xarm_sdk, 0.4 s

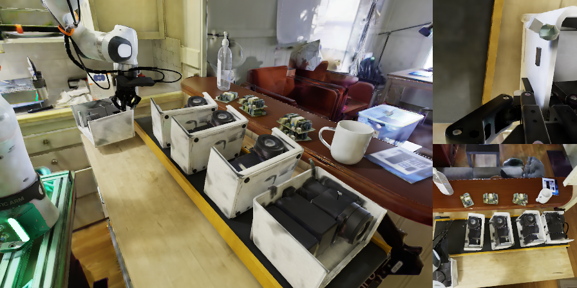R 283 402 102, -14 -7 -99, -92 -37 16, 8. Camera 313 -607 496, 32 81 -49, 94 -35 3
arm.set_servo_cartesian([282.9, 402.4, 102.1, 171.0, -1.0, -68.1])
arm.set_gripper_position(78)

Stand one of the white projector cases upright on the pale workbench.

arm.set_servo_cartesian([282.6, 407.5, 74.1, 171.9, 0.1, -67.3])
arm.set_gripper_position(0)
